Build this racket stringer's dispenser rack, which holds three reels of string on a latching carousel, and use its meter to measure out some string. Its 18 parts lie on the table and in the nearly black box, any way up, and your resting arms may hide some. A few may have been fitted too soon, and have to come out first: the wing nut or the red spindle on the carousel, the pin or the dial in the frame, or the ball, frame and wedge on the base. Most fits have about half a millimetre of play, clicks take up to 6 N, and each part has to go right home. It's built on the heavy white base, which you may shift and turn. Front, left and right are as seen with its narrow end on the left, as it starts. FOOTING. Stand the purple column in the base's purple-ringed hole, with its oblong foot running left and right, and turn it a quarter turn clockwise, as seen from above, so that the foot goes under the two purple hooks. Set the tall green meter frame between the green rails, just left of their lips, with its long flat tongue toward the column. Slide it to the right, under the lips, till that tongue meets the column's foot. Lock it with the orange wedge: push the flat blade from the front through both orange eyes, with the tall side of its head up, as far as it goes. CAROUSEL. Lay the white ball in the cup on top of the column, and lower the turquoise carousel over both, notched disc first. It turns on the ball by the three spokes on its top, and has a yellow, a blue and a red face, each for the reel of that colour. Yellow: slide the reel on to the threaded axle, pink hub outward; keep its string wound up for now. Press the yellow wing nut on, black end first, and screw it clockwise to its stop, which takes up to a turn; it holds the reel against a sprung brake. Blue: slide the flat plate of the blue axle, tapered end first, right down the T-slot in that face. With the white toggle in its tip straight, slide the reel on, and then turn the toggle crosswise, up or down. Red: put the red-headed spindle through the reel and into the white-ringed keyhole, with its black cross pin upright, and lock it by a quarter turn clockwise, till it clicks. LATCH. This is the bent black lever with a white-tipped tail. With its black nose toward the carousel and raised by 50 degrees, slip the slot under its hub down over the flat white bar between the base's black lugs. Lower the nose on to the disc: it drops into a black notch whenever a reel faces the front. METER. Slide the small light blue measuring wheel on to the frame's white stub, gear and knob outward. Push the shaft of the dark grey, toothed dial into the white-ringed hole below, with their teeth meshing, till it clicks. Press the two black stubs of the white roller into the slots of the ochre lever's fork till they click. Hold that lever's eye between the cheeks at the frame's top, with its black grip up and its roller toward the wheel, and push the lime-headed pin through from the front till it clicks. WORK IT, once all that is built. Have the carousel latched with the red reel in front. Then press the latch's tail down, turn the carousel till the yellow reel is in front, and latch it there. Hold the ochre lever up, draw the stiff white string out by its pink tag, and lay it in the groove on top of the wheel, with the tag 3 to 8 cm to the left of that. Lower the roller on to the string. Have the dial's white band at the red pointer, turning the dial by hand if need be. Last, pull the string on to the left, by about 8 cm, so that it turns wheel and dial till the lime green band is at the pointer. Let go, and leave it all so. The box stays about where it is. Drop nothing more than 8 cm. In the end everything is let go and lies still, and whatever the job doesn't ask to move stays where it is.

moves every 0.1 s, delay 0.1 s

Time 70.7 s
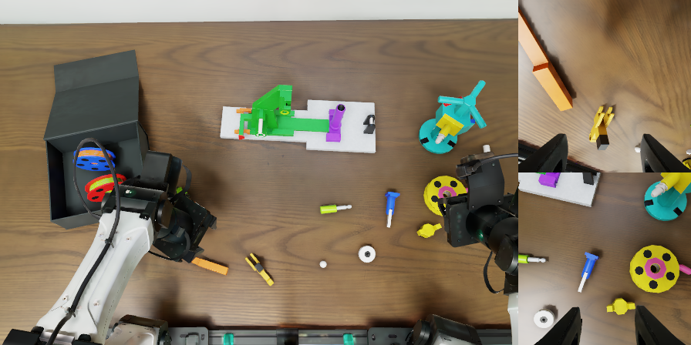C570 R577677302488582556598500520033 L472706289536593499548482586044

L480511479492482512500
L481507488495485511500
L484508496499489509500
L487511500501492508500
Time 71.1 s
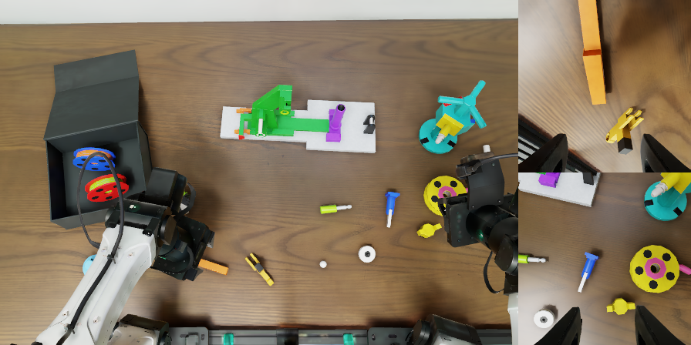C570 R577677302488582556598500520033 L471709281532594493538494592044

L487512501501494508500
L488510505502495507500
L488510505502495507500
L488511504502495507500
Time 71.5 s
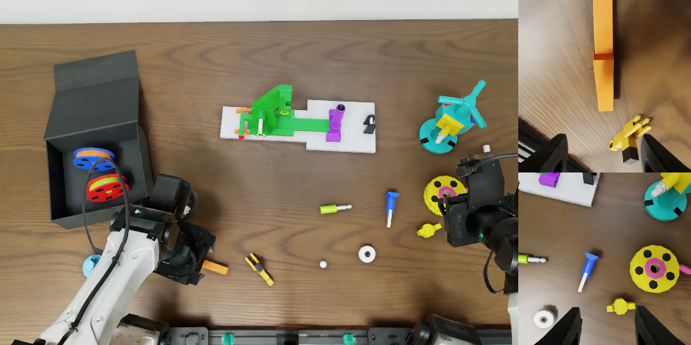C570 R577677302488582556598500520033 L471712279531595492536496593044

L487511504502495507500
L487511504502495507500
L487508505501496507500
L487505505501496507500
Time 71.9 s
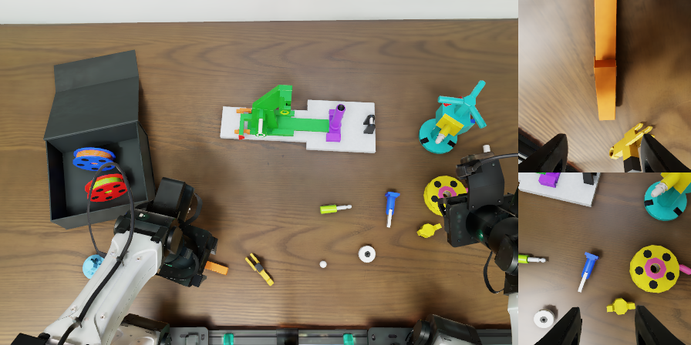C570 R577677302488582556598500520033 L472715279531595492535496594044

L486503507502496507500
L486502507503496507500
L486502507503496507500
L486502507503497507500
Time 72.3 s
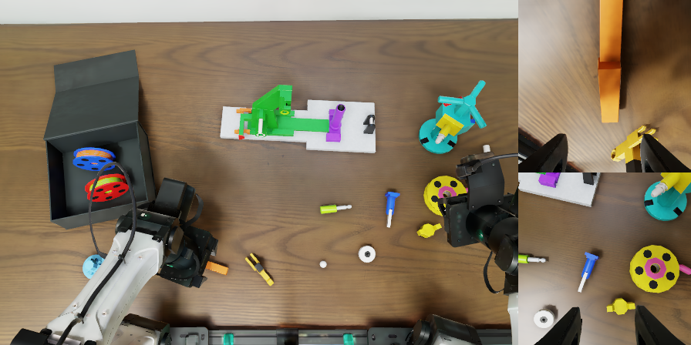C570 R577677302488582556598500520033 L472715278531595491534498594044

L488501507503497506500
L491500505502498504500
L494499504502498503500
L497499503
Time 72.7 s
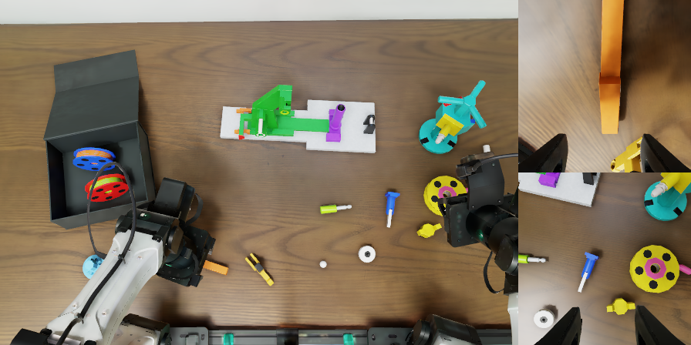C570 R577677302488582556598500520033 L470716279526596493534498594044

L499498503
L500498502
L501499502
L501499501
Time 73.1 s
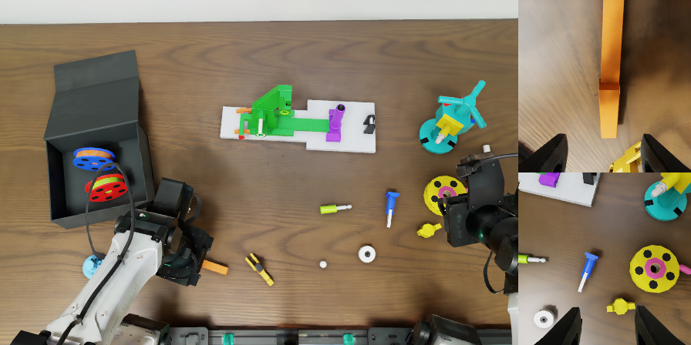C570 R577677302488582556598500520033 L469716280524597494533498594044

hold
L501504501
L502509501499500499500
L501512498
L500513493495500501500
L500512493495500501500
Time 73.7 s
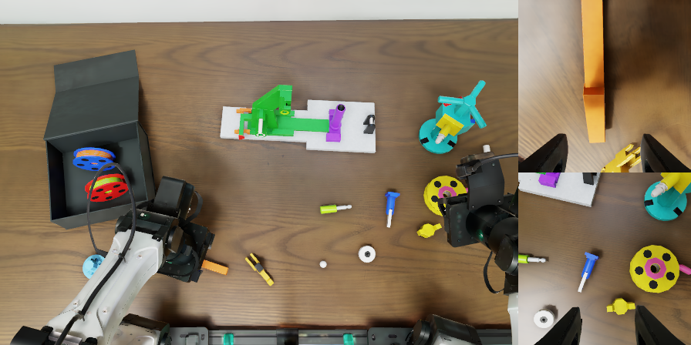C570 R577677302488582556598500520033 L469717282525597497533494594044

L501512494495500500500
L501513493495500500500
L501514493495500500500
L501512493496500500500
